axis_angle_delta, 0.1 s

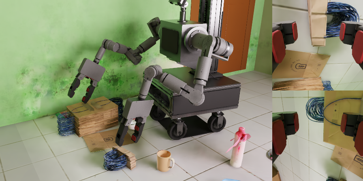R 711 -200 261, 53 15 -84, -81 -20 -55, 105. L 500 310 148, 27 -11 -96, 92 33 22, 106. Camera 933 1683 994, -32 -89 -34, -94 34 0

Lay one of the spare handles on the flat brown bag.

right position: -4.5 -0.2 2.0; rotation: 0.02 1.00 0.00 3.1
